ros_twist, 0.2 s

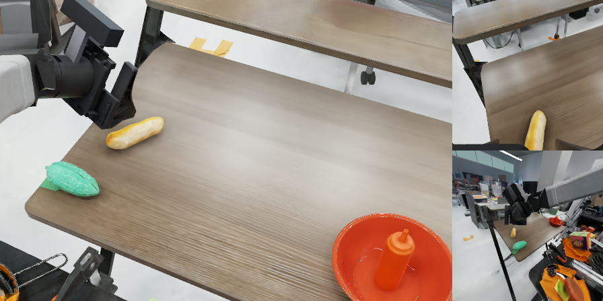R 570 257 98, 81 -18 -55, -28 -95 -11, 71. Camera 98 -190 698, 58 31 -75, 47 -88 0

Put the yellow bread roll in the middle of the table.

twist: {linear: {x: 0.007, y: 0.002, z: -0.009}, angular: {x: 0.04, y: 0.00, z: -0.16}}
gripper: {position: 0.072}
